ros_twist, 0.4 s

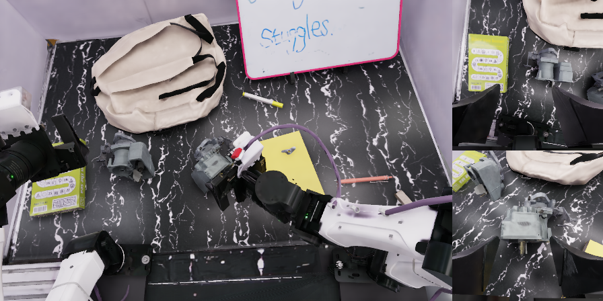R 197 41 95, 60 75 -29, 73 -66 -19, 86. L 199 359 213, 69 17 -71, 26 -97 1, 86. Camera 9 -19 717, 36 8 -93, 2 -100 -8

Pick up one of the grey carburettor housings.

right_twist: {linear: {x: 0.005, y: 0.012, z: -0.023}, angular: {x: -0.01, y: 0.00, z: 0.00}}
right_gripper: {position: 0.086}
left_twist: {linear: {x: 0.000, y: 0.000, z: 0.000}, angular: {x: 0.00, y: 0.00, z: 0.00}}
left_gripper: {position: 0.086}
